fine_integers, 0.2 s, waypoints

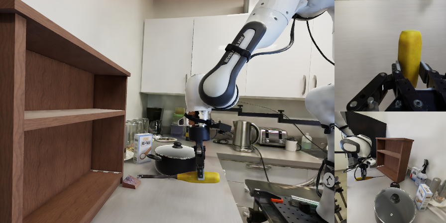R 406 -25 124, -10 13 -99, 3 99 12, 34. Camera 424 530 354, 19 -98 -4, -98 -20 5
40590,-2536,12350,-416,-30285,-1910,3438

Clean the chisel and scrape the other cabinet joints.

40346,1175,12655,-17,-30235,-2353,40
